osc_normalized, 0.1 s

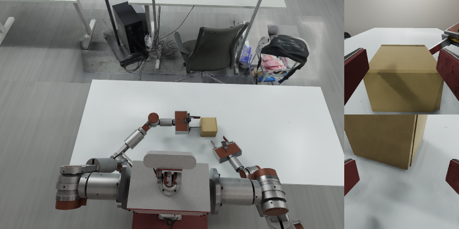R 382 -303 44, 83 35 -43, 39 -92 2, 84. L 478 -170 107, 7 -100 -6, -100 -7 -1, 66. Camera -129 -10 1359, 47 1 -88, 4 -100 1

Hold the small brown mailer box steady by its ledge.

[-0.005, 0.000, -0.003, 0.000, 0.000, 0.000, -1.00, -0.013, -0.015, 0.005, -0.014, 0.016, -0.007, -0.56]
